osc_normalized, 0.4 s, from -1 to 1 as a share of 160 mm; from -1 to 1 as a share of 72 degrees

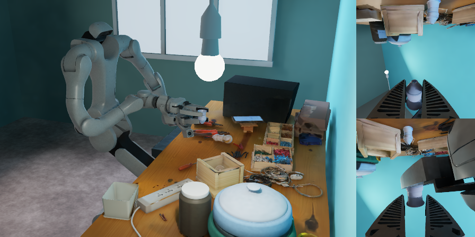R 531 -4 250, 99 -14 -2, 14 99 3, 54. L 531 -6 207, 72 -63 29, 66 76 1, 40. Camera 1074 -1590 828, -36 87 -34, 92 39 0

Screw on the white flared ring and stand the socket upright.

[-0.012, -0.010, 0.016, 0.000, -0.001, 0.027, -0.20, -0.002, -0.001, 0.009, 0.000, -0.004, -0.001, 0.57]
